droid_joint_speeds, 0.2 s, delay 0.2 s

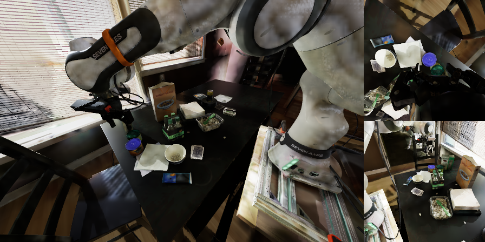R joints 35 50 -11 -66 10 116 91, 676 365 215, 0 3 -100, 91 40 2, 88. Camera 193 497 541, 50 -63 -59, -80 -60 -4

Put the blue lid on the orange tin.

[-0.01, 0.00, 0.00, 0.00, 0.00, 0.00, 0.00, 0.00]
